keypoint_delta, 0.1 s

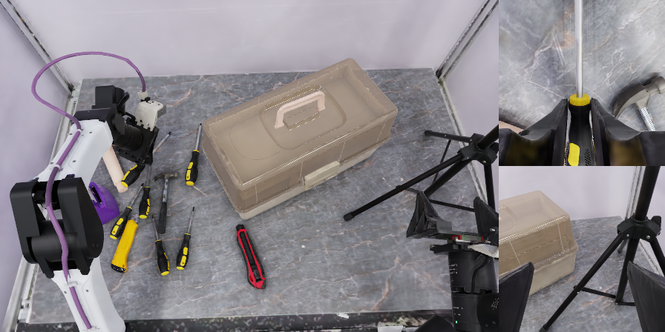R 323 536 206, 10 -13 99, 99 2 -10, 89. L -282 802 433, 23 92 33, 88 -5 -47, 20. Camera 842, -1 89 45, 100 1 0

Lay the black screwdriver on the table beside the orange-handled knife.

R500500500 L500438450474495531508491510
